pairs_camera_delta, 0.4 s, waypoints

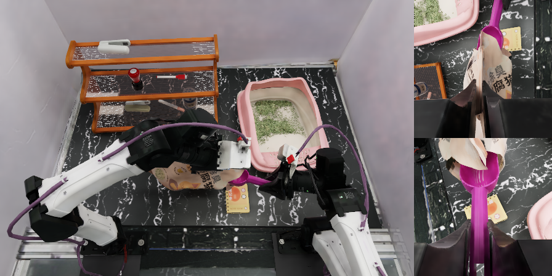R 167 133 821, -90 -7 43, 35 -71 61, 21. L 27 58 719, 67 20 72, -7 97 -22, 6. Camera 934, -1 -51 -86

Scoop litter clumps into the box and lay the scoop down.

R: position x=+4 y=+10 z=-6 rotation rx=+2.2 ry=-3.5 rz=+0.8 grip=-21 | L: position x=+0 y=+0 z=+0 rotation rx=-0.1 ry=+0.5 rz=+0.3 grip=-6
